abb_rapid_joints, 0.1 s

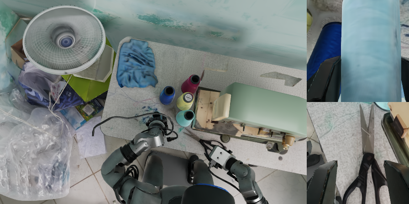R joints -1 -42 19 -44 3 46 42, 180 -74 105, 29 62 -73, 93 -36 6, 36. L joints -20 49 -22 -26 71 -24 -74, 263 153 93, 49 5 -87, -39 91 -17, 42. Camera 170 154 1052, 16 3 -99, 22 -98 0
T_ROB_R: MoveAbsJ [-0.7,-42.0,18.6,-44.0,3.4,46.3,42.5], vmax, fine, tool0;
T_ROB_R: g_MoveTo 36.0;
T_ROB_L: MoveAbsJ [-20.3,48.7,-22.2,-26.2,70.9,-24.1,-74.3], vmax, fine, tool0;
T_ROB_L: g_MoveTo 42.4;

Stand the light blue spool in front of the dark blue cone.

T_ROB_R: g_MoveTo 36.2;
T_ROB_L: MoveAbsJ [-21.6,47.4,-31.2,-24.9,85.3,-26.9,-71.9], vmax, fine, tool0;
T_ROB_L: g_MoveTo 0.0;
